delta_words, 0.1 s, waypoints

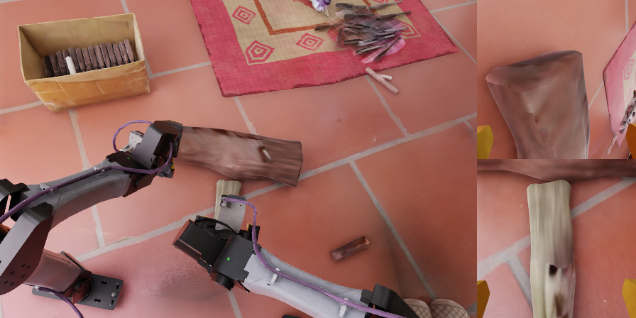R 55 744 193, 10 77 63, 99 -1 -15, 93. L -99 760 410, 19 70 69, 17 -72 68, 91. Camera 865, 10 89 44, 99 -11 0

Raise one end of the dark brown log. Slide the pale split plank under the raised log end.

R right 0 tipnear 1 L left 3 down 5 near 2 ccw 1
